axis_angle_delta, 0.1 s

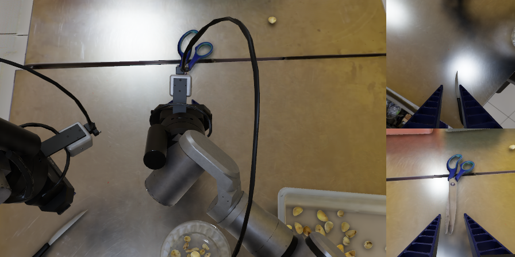R 564 -6 49, 80 1 -60, 1 -100 -1, 42. L 344 205 142, 17 -20 -97, -77 -64 0, 30. Camera 145 -7 864, 40 -2 -92, -1 -100 2

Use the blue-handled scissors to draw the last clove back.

right position: 0.4 0.9 -1.5; rotation: -0.55 -0.20 -0.81 0.3; gripper: 4.0
left position: 0.7 1.1 0.1; rotation: -0.19 -0.10 0.98 0.5; gripper: 3.1
